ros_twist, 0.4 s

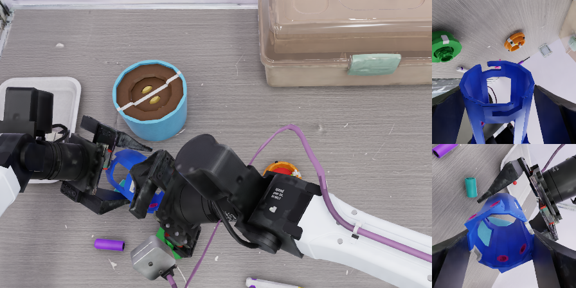R 232 139 200, 9 83 -55, 32 50 80, 71. L 275 176 154, 26 -58 -77, 82 -29 50, 83. Camera 0 8 856, 42 4 -90, 2 -100 -4

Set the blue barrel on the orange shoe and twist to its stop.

right_twist: {linear: {x: 0.001, y: -0.149, z: -0.058}, angular: {x: -0.54, y: 0.55, z: -0.20}}
right_gripper: {position: 0.058}
left_twist: {linear: {x: 0.001, y: 0.046, z: 0.081}, angular: {x: 0.02, y: -0.34, z: -0.19}}
left_gripper: {position: 0.084}
